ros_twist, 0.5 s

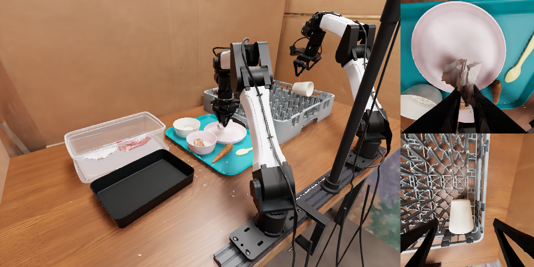R 430 -493 209, 23 -14 -96, 7 -99 16, 93. L 410 50 78, -3 4 -100, -100 -6 3, 19. Camera -173 564 475, 72 -49 -50, -57 -82 -1

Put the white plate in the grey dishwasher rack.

right_twist: {linear: {x: 0.000, y: 0.000, z: 0.000}, angular: {x: 0.00, y: 0.00, z: 0.00}}
right_gripper: {position: 0.093}
left_twist: {linear: {x: 0.000, y: 0.001, z: 0.000}, angular: {x: 0.00, y: 0.00, z: -0.01}}
left_gripper: {position: 0.000}
